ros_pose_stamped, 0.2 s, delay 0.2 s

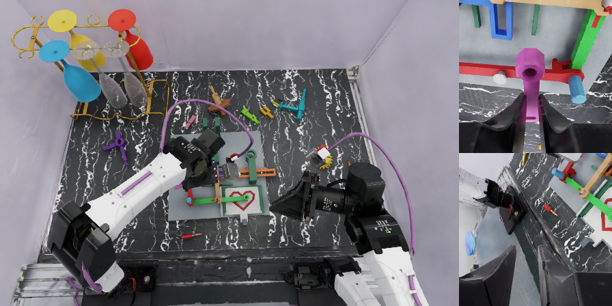R 177 -129 234, 26 93 -27, 52 -37 -77, 24. L 273 98 97, 5 -7 -100, -98 -17 -4, 14. Camera 73 -3 839, 37 -2 -93, -2 -100 1
right_pose: {position: {x: 0.1771, y: -0.1287, z: 0.2339}, orientation: {x: -0.783, y: -0.147, z: -0.269, w: 0.542}}
right_gripper: {position: 0.0245}
left_pose: {position: {x: 0.2731, y: 0.0978, z: 0.0972}, orientation: {x: 0.764, y: -0.643, z: 0.042, w: 0.009}}
left_gripper: {position: 0.0137}

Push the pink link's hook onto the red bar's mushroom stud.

right_pose: {position: {x: 0.1769, y: -0.1286, z: 0.2341}, orientation: {x: -0.782, y: -0.148, z: -0.269, w: 0.542}}
right_gripper: {position: 0.0239}
left_pose: {position: {x: 0.2739, y: 0.0693, z: 0.0911}, orientation: {x: 0.720, y: -0.692, z: 0.049, w: 0.015}}
left_gripper: {position: 0.0000}
